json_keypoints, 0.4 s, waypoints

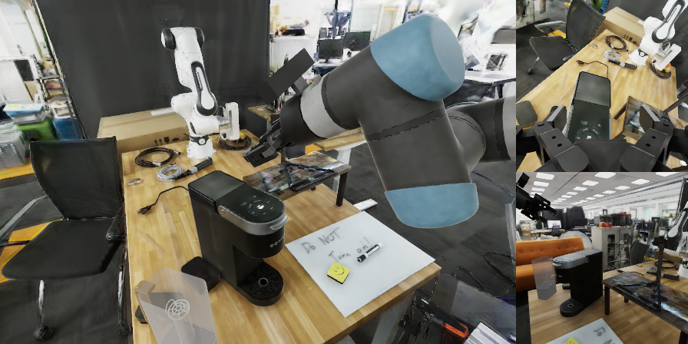R 492 136 502, 84 -3 -54, 18 -93 33, 85. Camera 156 415 682, 68 -54 -49, -63 -77 -3
{"arm": {"points": [390.8, 139.8, 566.7, 482.5, 184.3, 484.5, 501.1, 87.4, 519.5]}}

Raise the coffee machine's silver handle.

{"arm": {"points": [383.9, 100.1, 428.3, 465.3, 155.7, 342.1, 483.9, 53.6, 357.6]}}
